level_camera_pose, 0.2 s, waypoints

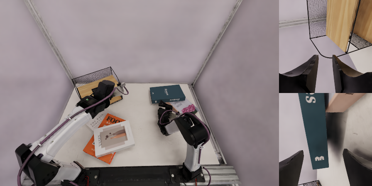R 204 774 527, 34 23 91, 9 96 -28, 71. L -228 528 455, -26 46 85, 29 88 -38, 27. Camera 836, 3 77 64, 100 -3 0
R551694382534523591509596472071 L443632364474546585529588462027

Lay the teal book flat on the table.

R551693384534524591509595471072 L443632364474546585529588462028
